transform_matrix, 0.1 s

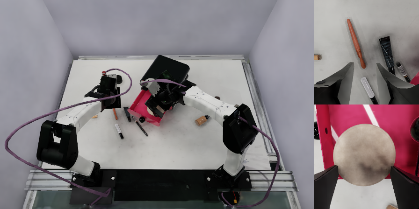R 310 6 137, 25 50 -83, 87 -49 -2, 78. L 352 237 103, 58 4 -81, 8 -100 1, 38. Camera -163 1 959, 51 2 -86, 1 -100 -2
right matrix: 0.414 0.874 0.253 0.310 0.719 -0.485 0.497 0.006 0.558 -0.024 -0.830 0.137; gripper: 0.078
left matrix: 0.808 0.079 0.584 0.352 0.069 -0.997 0.039 0.237 0.585 0.009 -0.811 0.103; gripper: 0.038

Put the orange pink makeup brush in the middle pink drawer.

right matrix: 0.377 0.882 0.281 0.322 0.705 -0.471 0.531 0.016 0.601 -0.002 -0.799 0.124; gripper: 0.067
left matrix: 0.790 0.234 0.566 0.352 0.183 -0.972 0.145 0.252 0.585 -0.011 -0.811 0.090
